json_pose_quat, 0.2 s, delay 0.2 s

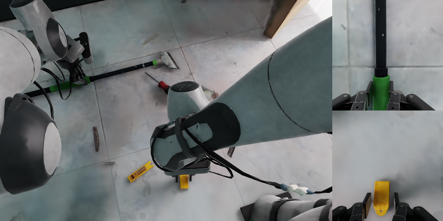R 200 -73 16, -50 12 -86, 22 98 0, 42. L 669 192 22, -9 -7 -99, -100 -1 9, 30. Camera 148 -5 755, 38 -10 -92, -28 -96 -1
{"right": {"position": [0.200, -0.073, 0.016], "rotation": [0.265, -0.105, -0.958, -0.032], "gripper": 0.042}, "left": {"position": [0.669, 0.192, 0.022], "rotation": [0.058, 0.710, -0.702, -0.008], "gripper": 0.030}}

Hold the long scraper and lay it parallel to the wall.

{"right": {"position": [0.198, -0.075, 0.017], "rotation": [0.265, -0.105, -0.958, -0.031], "gripper": 0.021}, "left": {"position": [0.666, 0.192, 0.016], "rotation": [0.061, 0.713, -0.699, -0.012], "gripper": 0.054}}
